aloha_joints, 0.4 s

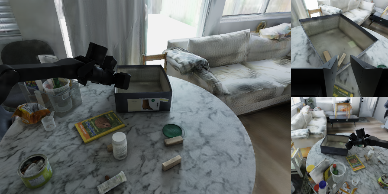R joints -3 133 117 -19 0 -10, 649 -30 174, 83 -3 -56, 6 -99 14, 26. Camera 136 -510 565, 69 46 -56, 57 -82 2
[-0.047, 2.315, 2.046, -0.326, -0.004, -0.180, 0.30]

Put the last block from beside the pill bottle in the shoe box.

[-0.048, 2.291, 2.023, -0.331, 0.001, -0.201, 0.30]
